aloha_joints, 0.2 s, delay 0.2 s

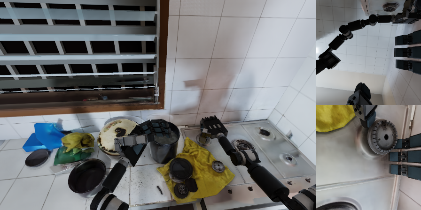R joints 127 -60 -112 -35 28 -14 -6, 714 -317 33, -4 -5 -100, -87 49 1, 62, tips -111 -55 138, -128 -135 135, -96 -146 137, -73 -165 130. L joints -71 -106 -84 98 -153 -11 -110, 441 0 362, -37 -83 42, 67 -56 -50, 93, tips -109 50 140, -144 156 137, -117 174 136, -91 192 128. Torso joints 137. Base. Camera 39 2 823, 79 0 -61, 1 -100 1
[-1.238, -1.856, -1.462, 1.715, -2.673, -0.191, -1.919, 0.81, -0.109, 0.050, 0.140, -0.144, 0.156, 0.137, -0.117, 0.174, 0.136, -0.091, 0.192, 0.128, 2.214, -1.041, -1.950, -0.614, 0.488, -0.244, -0.111, 0.55, -0.111, -0.055, 0.138, -0.128, -0.135, 0.135, -0.096, -0.146, 0.137, -0.073, -0.165, 0.130, 0.137, 0.000, 0.000, 0.000]

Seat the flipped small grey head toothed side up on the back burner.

[-1.238, -1.856, -1.462, 1.715, -2.673, -0.191, -1.919, 0.80, -0.109, 0.051, 0.140, -0.144, 0.156, 0.137, -0.118, 0.174, 0.136, -0.091, 0.192, 0.128, 2.219, -1.042, -1.961, -0.595, 0.485, -0.259, -0.100, 0.53, -0.110, -0.055, 0.138, -0.129, -0.136, 0.135, -0.096, -0.146, 0.137, -0.073, -0.165, 0.130, 0.137, 0.000, 0.000, 0.000]
